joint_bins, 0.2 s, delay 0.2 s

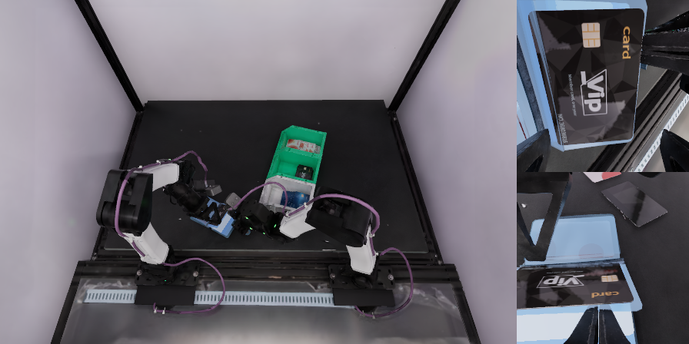R joints 67 113 44 36 6 5, 203 117 41, 43 72 -54, 86 -52 0, 0. L joints -7 96 47 -59 37 29, 174 178 53, -33 -57 -75, -38 -65 66, 72. Camera -182 -3 965, 51 3 -86, 2 -100 -2

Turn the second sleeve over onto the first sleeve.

128 128 128 129 128 128 0 128 128 128 128 128 128 212
